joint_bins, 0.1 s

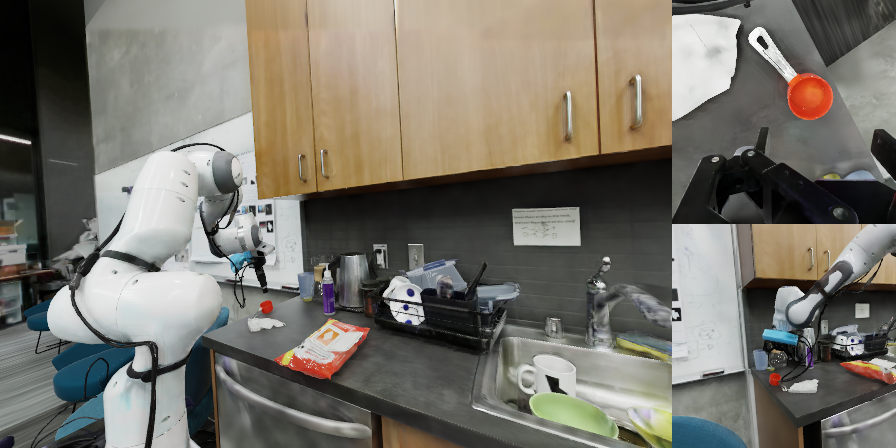R joints 36 24 0 -105 -12 146 78, 586 406 244, 29 8 -95, 52 82 23, 87. Camera -175 -526 524, 82 57 -2, 57 -82 -6

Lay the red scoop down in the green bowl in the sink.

128 131 128 129 129 130 128 220
